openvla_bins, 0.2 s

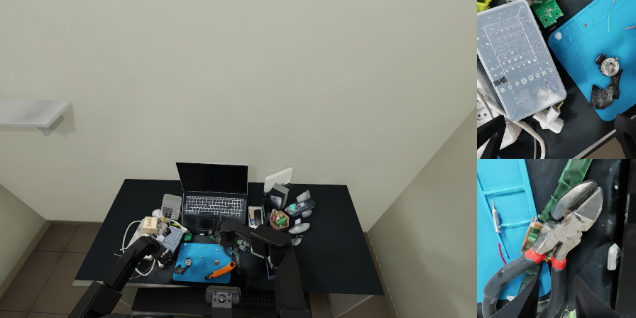R -55 471 1263, 2 69 72, 21 -71 67, 30. L -372 456 1132, 23 46 86, 77 45 -45, 99. Camera 1257, -2 -69 -72

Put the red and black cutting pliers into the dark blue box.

127 128 128 128 126 127 0 128 128 128 128 128 128 253
